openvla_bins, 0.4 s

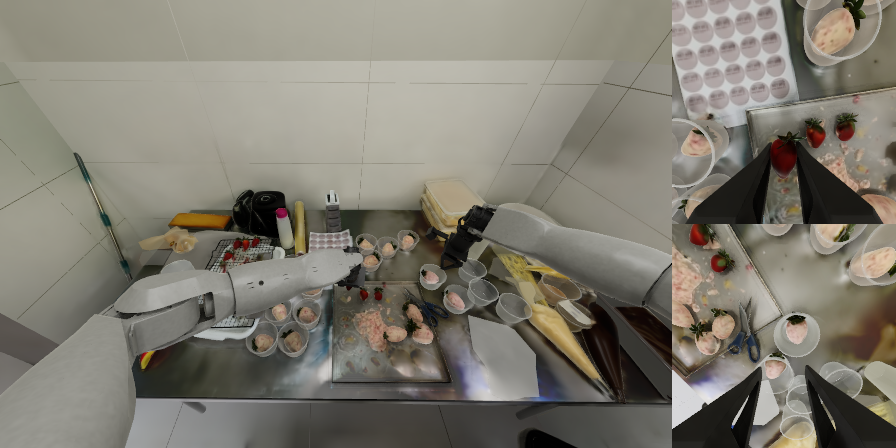R 382 133 790, -15 70 70, 52 -55 66, 51. L 51 213 827, 6 50 87, 99 10 -13, 28. Base. Camera 780, 0 -77 -64

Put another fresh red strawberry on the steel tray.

128 128 128 128 128 128 148 129 152 143 126 127 128 76 128 128 128
